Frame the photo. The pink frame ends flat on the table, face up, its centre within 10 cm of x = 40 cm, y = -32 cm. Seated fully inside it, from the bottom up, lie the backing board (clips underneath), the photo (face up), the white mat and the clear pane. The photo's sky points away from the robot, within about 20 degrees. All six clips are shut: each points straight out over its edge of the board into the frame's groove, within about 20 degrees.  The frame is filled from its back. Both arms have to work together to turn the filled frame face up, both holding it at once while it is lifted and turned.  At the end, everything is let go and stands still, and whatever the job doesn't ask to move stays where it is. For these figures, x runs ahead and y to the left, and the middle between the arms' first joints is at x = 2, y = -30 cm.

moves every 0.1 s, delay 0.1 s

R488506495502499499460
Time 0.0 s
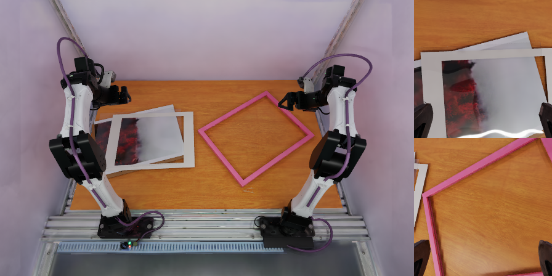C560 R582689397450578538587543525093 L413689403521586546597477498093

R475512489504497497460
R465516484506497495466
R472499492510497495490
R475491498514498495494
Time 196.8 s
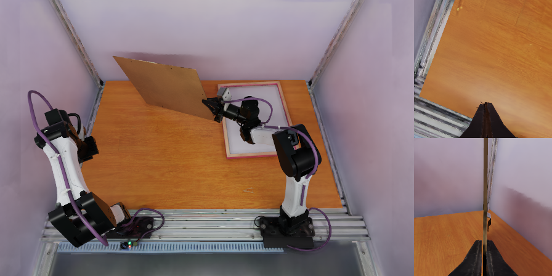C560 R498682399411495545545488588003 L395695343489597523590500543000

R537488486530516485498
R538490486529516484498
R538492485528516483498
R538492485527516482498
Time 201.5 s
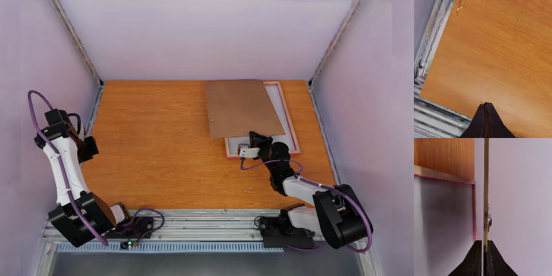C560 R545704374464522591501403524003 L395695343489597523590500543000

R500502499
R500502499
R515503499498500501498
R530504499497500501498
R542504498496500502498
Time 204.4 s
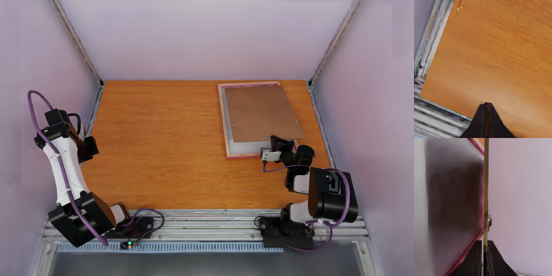C560 R569714376467525591496403525003 L395695343489597523590500543000

R494508505495499503498
R498507506495499504498
R499507509495499504498
R499506510495499504498
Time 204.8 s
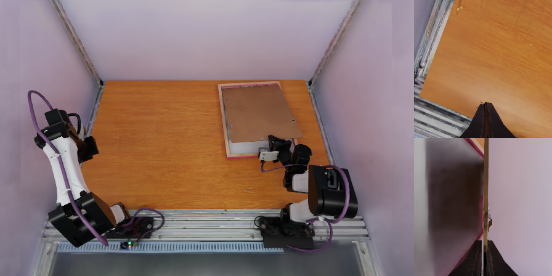C560 R567715377466525591495403525003 L395695343489597523590500543000

R499506509495499504498
R498506506495499504498
R498506503495499504498
R498506502495499504498
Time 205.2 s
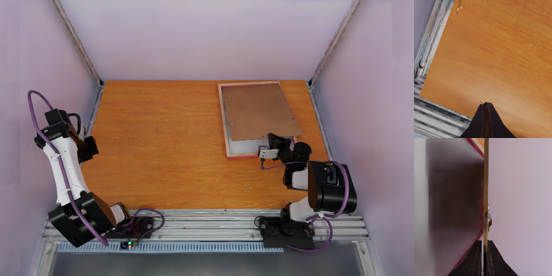C560 R567715379466525591495403525003 L395695343489597523590500543000

R498506502495499504498
R498506502495499504498
R498505502495499504498
R498506500495499503498
R497507498495499503498
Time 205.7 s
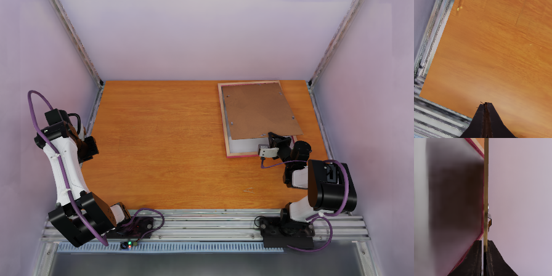C560 R567715380466525591496403525003 L395695343489597523590500543000

R497508496495499503498
R497508496496499503498
R498508496496499502498
R498507496496499502498
R497508496496499502498
R497508496496499502498
R498507493496499502498
R499507491496499502498
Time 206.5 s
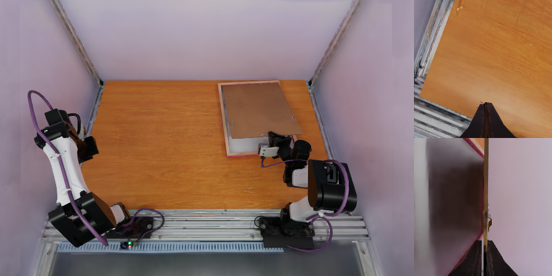C560 R567714380466525591496403525003 L395695343489597523590500543000

R499507488496499502498
R498508485496499501498
R498510486496499502498
R499512486495499502498
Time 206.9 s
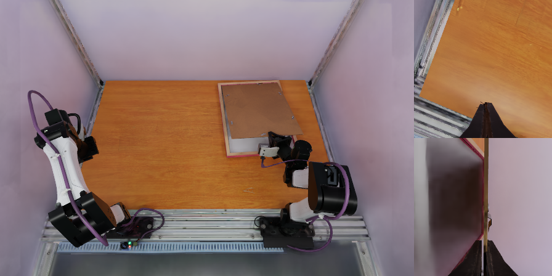C560 R567714379465526590498404527003 L395695343489597523590500543000

R501508491
R501509491496499501498
R501509491496500501498
R500509491496500500498
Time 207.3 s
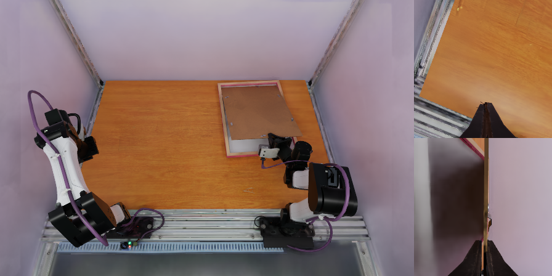C560 R567714378464526590499404528003 L395695343489597523590500543000

R500510492496500500498
R500510492497500500498
R500510492497500500498
R500510493497500500498
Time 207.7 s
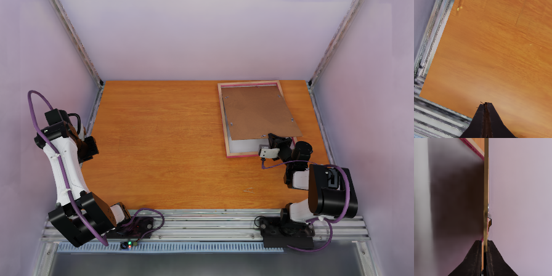C560 R567714378464526590500404528003 L395695343489597523590500543000

R500509495497500500498
R500508497497500500498
R500506498
R500506498
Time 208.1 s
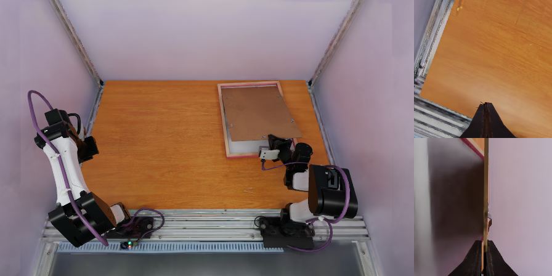C560 R567715377464526590499404528003 L395695343489597523590500543000

R500506499
R500506498
R500505499
R500505499
R500505499
R500505499
R500505499
R500505499
R500504499
R500504499
R500504499
R500504499
R500503499
R500503499
R500503499
R500503499
R500502499
R500502499
R500502499
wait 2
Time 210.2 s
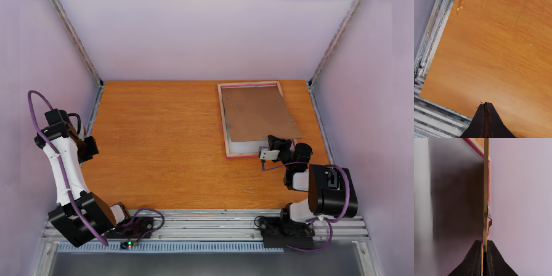C560 R567716377464527589499404529003 L395695343489597523590500543000

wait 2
R501500503
R501500506
R501500508
R501499511
R501496511
R501495511
R501494509
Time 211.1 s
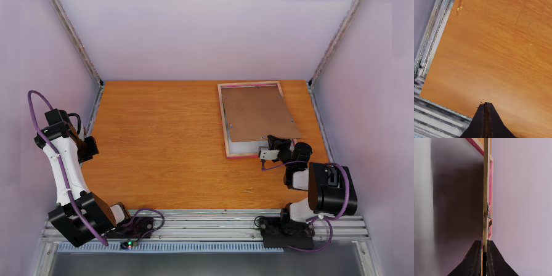C560 R567717377464528589498405530003 L395695343489597523590500543000

R501495507
R501495507
R501495507
R501494507
R501494506
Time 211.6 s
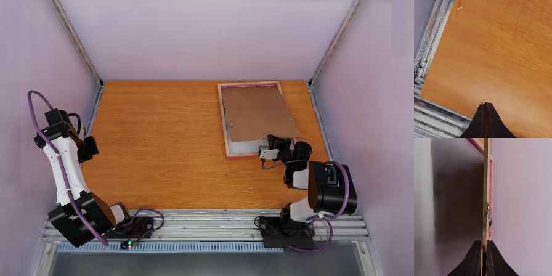C560 R567717378464528589498405530003 L395695343489597523590500543000

R501496503
R502497502
R502497502
R501497502
R501497501
R501497502
R502498501
R501498501
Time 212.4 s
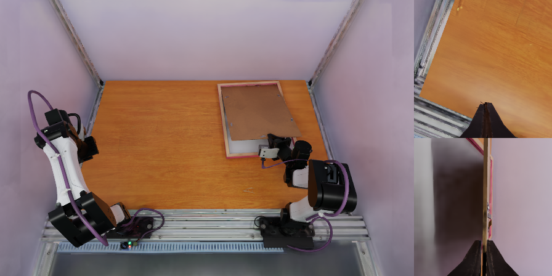C560 R567717379464528589499405530003 L395695343489597523590500543000

R501498501
hold
hold
hold
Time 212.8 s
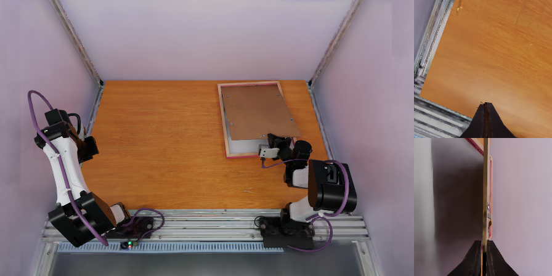C560 R567716379464528589500405530003 L395695343489597523590500543000

hold
R500504500495500498538
R500510499489500497538
R500509501487499495529
R500487512497496490500
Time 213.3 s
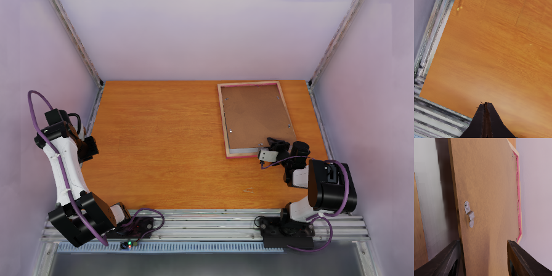C560 R567728374464547581507415553039 L395695343489597523590500543000

R501475520503494488500
R501478520502493488500
R501486516500493488500
R501489516499492488500
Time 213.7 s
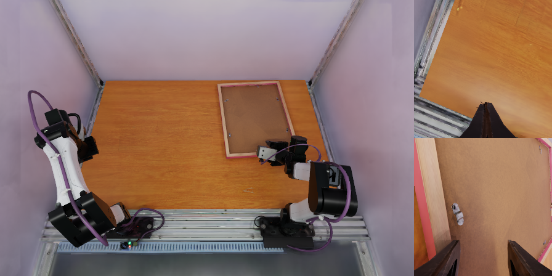C560 R567732373464562570509428569040 L395695343489597523590500543000

R501491517499491488500
R501496516498490488500
R502494508501490488500
R502491500504490488500
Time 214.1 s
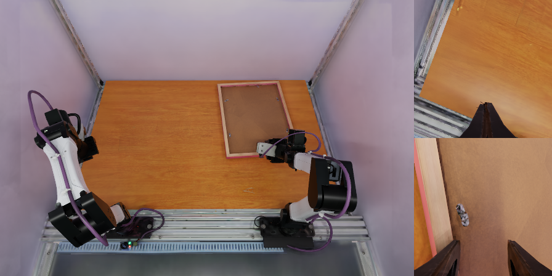C560 R567733375465572559509440579040 L395695343489597523590500543000

R503488493506489489500
R503486489506489489500
R503483490507489490500
R502480493508489490500
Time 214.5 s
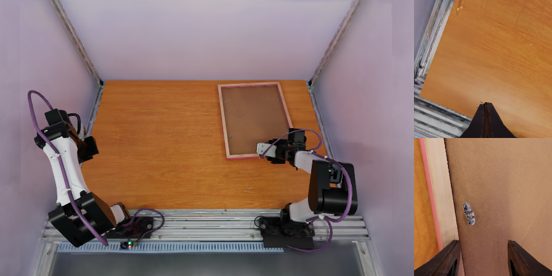C560 R567733371465577553508446584040 L395695343489597523590500543000

R503474500511489491500
R503467507514489491500
R504461514517489491500
R504457519519489491500
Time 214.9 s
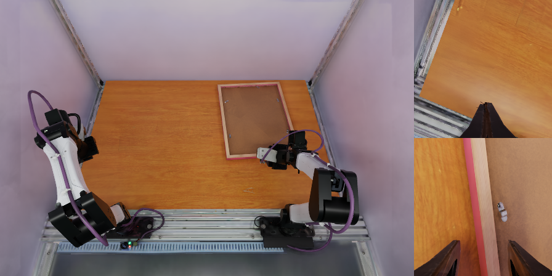C560 R566733362465583544508456590040 L395695343489597523590500543000

R505459525521488491500
R505464528522488491500
R505469529523488491500
R505470531523489491500
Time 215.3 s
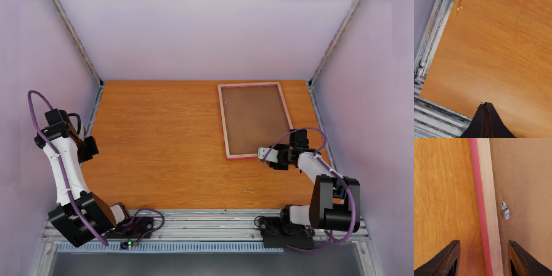C560 R566730360465584541507459591040 L395695343489597523590500543000

R505469533524489491500
R505469533525489491500
R505470532524489492500
R504476528521490493500
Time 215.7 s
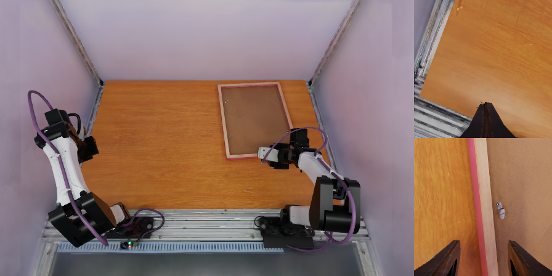C560 R566728361465583544505455589040 L395695343489597523590500543000

R503483523516492494500
R501489518512493495500
R500492513509495497500
R500495509507496498500
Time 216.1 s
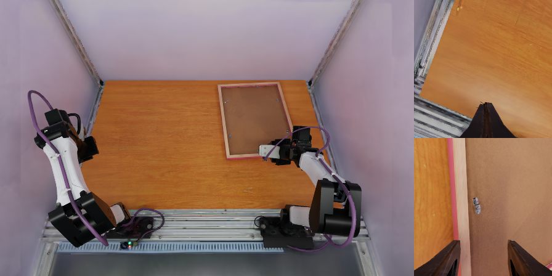C560 R567724366467579551498445583040 L395695343489597523590500543000

R499497505504498499500
R499500502
R499501499
R499502498
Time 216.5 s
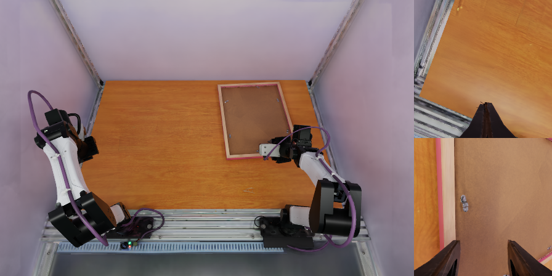C560 R568722368467577555494440580040 L395695343489597523590500543000

R498503497
R498503497
R499503497
R499503497
R499503497
R499503497
R499503497
R501504497488502495500
R503506496478504490500
R506506496470505485500
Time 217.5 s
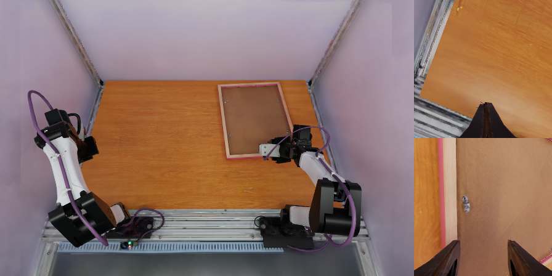C560 R567723368467579552494443582040 L395695343489597523590500543000

R509506494467506481500
R513510487464508478500
R516512481461509477500
R516521479464508478500
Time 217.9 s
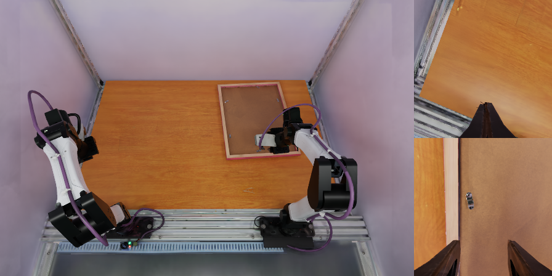C560 R567723371480594529490469595040 L395695343489597523590500543000

R517528478467507479500
R515523478477505484500
R512511482485503488500
R509498489494502492500
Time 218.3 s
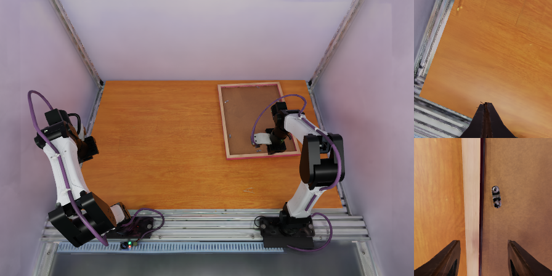C560 R569732368494600502492498600040 L395695343489597523590500543000

R507494494497501494500
R506494496498500494500
R505494497499500495500
R504495498499500496500
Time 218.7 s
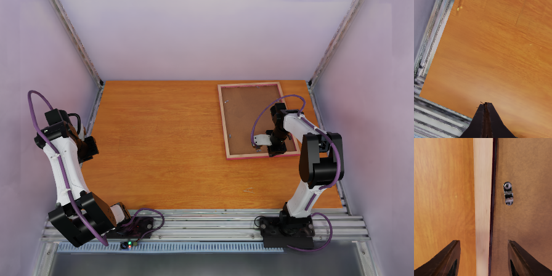C560 R570732367497600498494502600040 L395695343489597523590500543000

R503497498
R502497499
hold
hold
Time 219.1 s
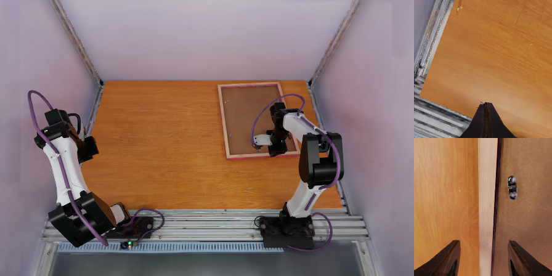C560 R571731366500600497494503600040 L395695343489597523590500543000

hold
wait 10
R500507500
R500511500
R500515500
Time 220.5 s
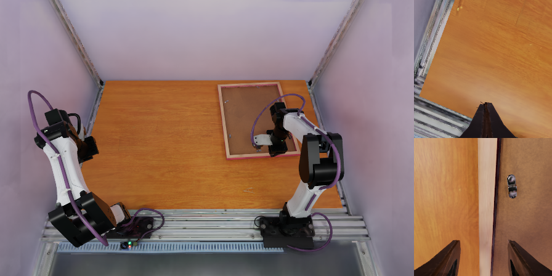C560 R571731366500600498494502600040 L395695343489597523590500543000

R500515497
R500518494
R500520491496500499500
R500522490496500499500
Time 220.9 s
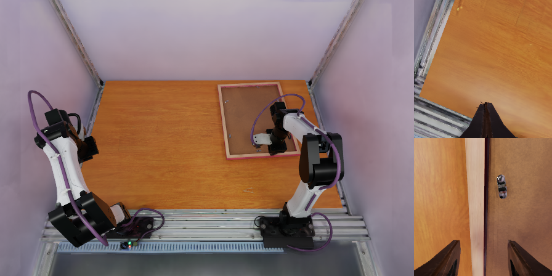C560 R571731368500600501494499600040 L395695343489597523590500543000

R500524490496500499500
R501525490495501500500
R501522491495501500500
R501520491495501500500
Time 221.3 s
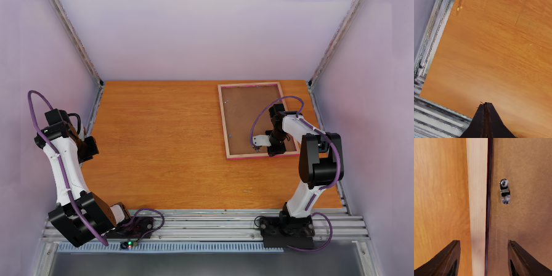C560 R571733368500600501493499600040 L395695343489597523590500543000

R502518490495501499500
R502518489494501499500
R502518488494501499500
R502517488494500500500
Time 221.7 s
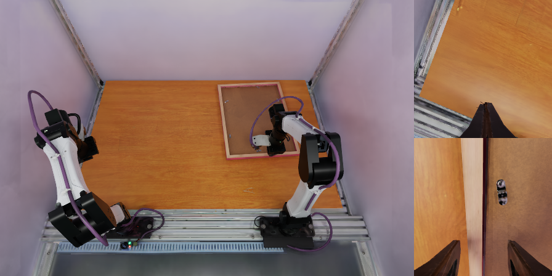C560 R571734368499600502493498600040 L395695343489597523590500543000

R501515489495500500500
R501509494497500500500
R500503498
hold
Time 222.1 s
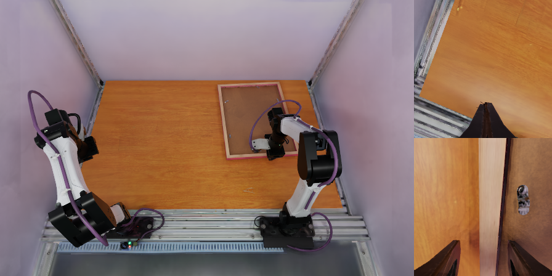C560 R571738366500600497494503600040 L395695343489597523590500543000

hold
hold
hold
hold
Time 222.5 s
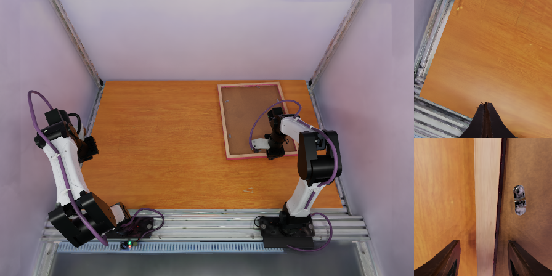C560 R571738366500600498494502600040 L395695343489597523590500543000

R500500500500500500460
R500500500500500500460
R500500497498500500477
R500500496498500500479
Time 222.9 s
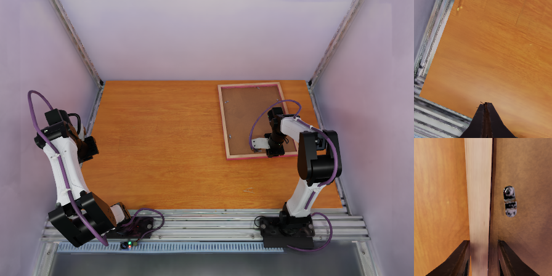C560 R571738367500600499494501600022 L395695343489597523590500543000

R500500496498500500479
R501500497498500500479
R501499497
R500499497
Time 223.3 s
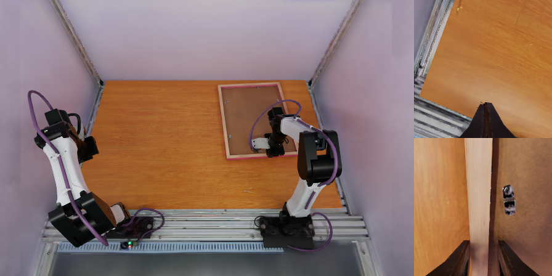C560 R571738367500600499494501600022 L395695343489597523590500543000

R498499494
R496499491
R491497483
R485495475
R478495464498501500490
R473495457498501500490
R478495465
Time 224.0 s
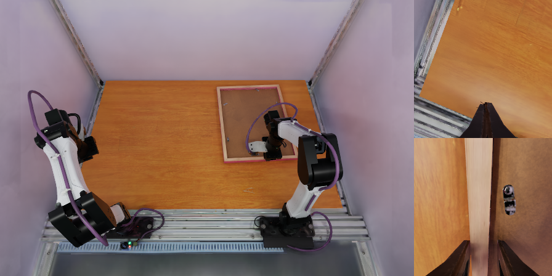C560 R567738361501600498495502600022 L395695343489597523590500543000

R477495466
R476494467501502501490
R478494470
R476494467
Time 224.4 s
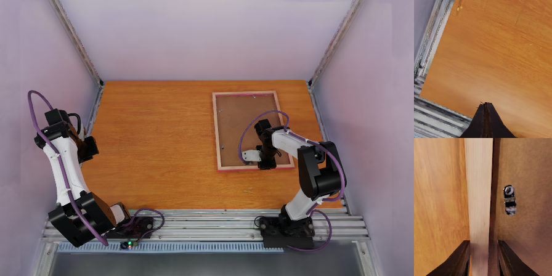C560 R560738350502600497496503600022 L395695343489597523590500543000

R475495467
R478496471
R476495469501502502490
R475495468501502502490
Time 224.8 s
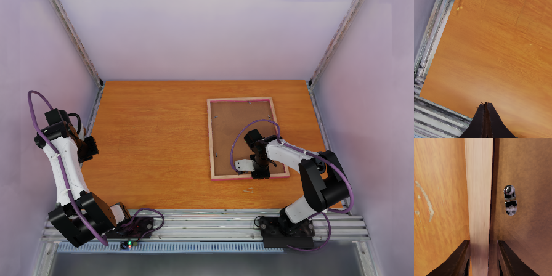C560 R553738341502600498496503600022 L395695343489597523590500543000

R478495471500502502490
R476496468500502502490
R475496467500503502490
R478497469500503503490
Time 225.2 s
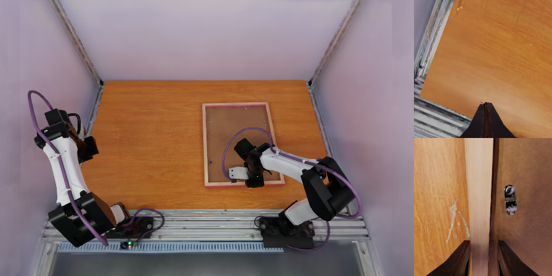C560 R546737332503600499497501600022 L395695343489597523590500543000

R478496469499502503490
R480496472499503503490
R480496475500503503487
R483496479500503503487
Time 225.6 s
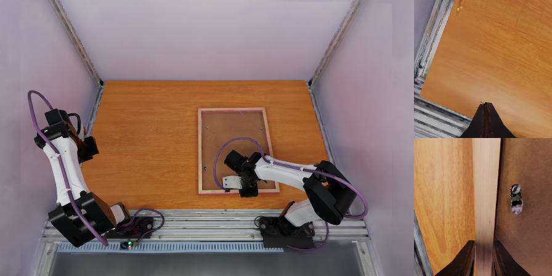C560 R539737323504600498498502600014 L395695343489597523590500543000

R486497483500503504486
R487497487500502504490
R488498488501502504490
R487498490501501504490
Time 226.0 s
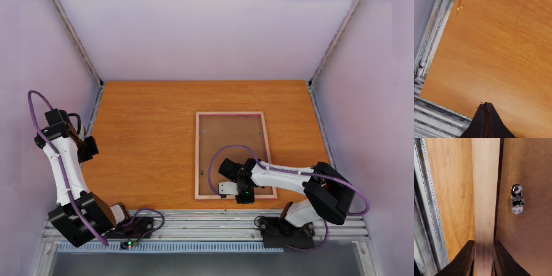C560 R536737318505600498499502600015 L395695343489597523590500543000

R488499491501501505490
R488499493500501505490
R488499494500501505490
R487500493500501505490
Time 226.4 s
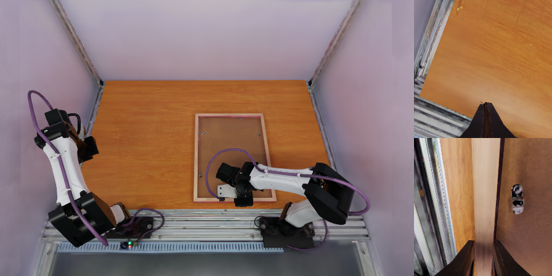C560 R535737315505600498500502600015 L395695343489597523590500543000

R487500493500501505490
R488500495500501506490
R489500497500500506490
R489500498500500506490
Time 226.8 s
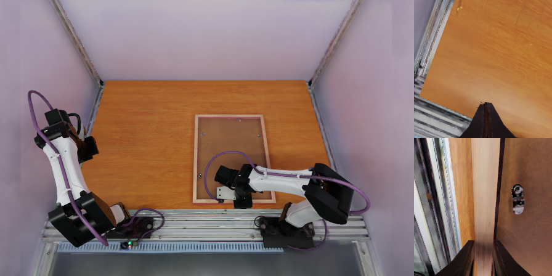C560 R534737314506600499500501600015 L395695343489597523590500543000

R489500498500500506490
R489500499500500506490
R490500499500500506490
R492500499499500505490
R492500499499500505490
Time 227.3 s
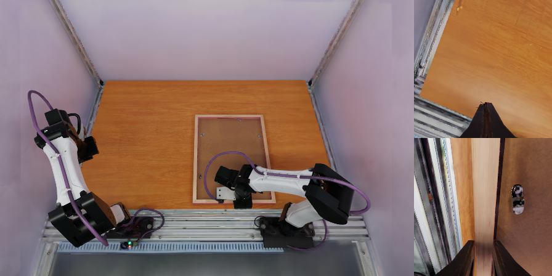C560 R534737314505600499500501600015 L395695343489597523590500543000

R492500499499500504490
R492500499499500504490
R492500499499500504490
R492500499499500504490
R492500499499500503490
R493500499499500503490
R493500499499500503490
R493500499499500503490
R493500499499500503490
R493500499499500503490
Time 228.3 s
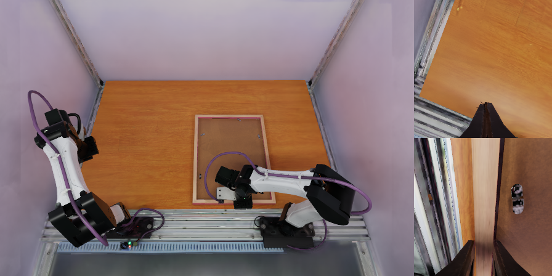C560 R534737313505600499501501600015 L395695343489597523590500543000

R494500500
R494500500
R494500500
R494500500
R494500500
R494500500
R494500500
R494500500
R494500500
R494500500
R494500500499500503522 L523506499498503500540
R494500500499500502522 L547512499496506499540
R495492500499500502520 L567517498495509499533
